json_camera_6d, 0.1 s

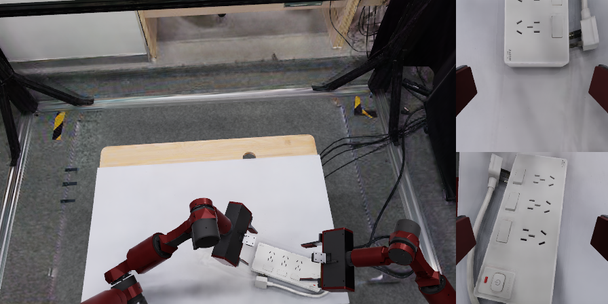R 229 324 1093, -63 28 72, 13 -88 46, 92. L 60 282 1113, 43 52 74, -31 85 -42, 91. Camera 1203, -1 -46 -89
{"right": {"position": [0.229, 0.324, 1.093], "rotation": [-0.762, -0.383, -0.521, 0.128, -0.879, 0.459], "gripper": 0.092}, "left": {"position": [0.060, 0.282, 1.113], "rotation": [0.848, 0.044, -0.528, -0.305, 0.855, -0.420], "gripper": 0.091}}

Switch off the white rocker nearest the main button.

{"right": {"position": [0.230, 0.322, 1.094], "rotation": [-0.763, -0.383, -0.521, 0.131, -0.880, 0.457], "gripper": 0.091}, "left": {"position": [0.059, 0.286, 1.117], "rotation": [0.854, 0.049, -0.518, -0.309, 0.849, -0.429], "gripper": 0.091}}
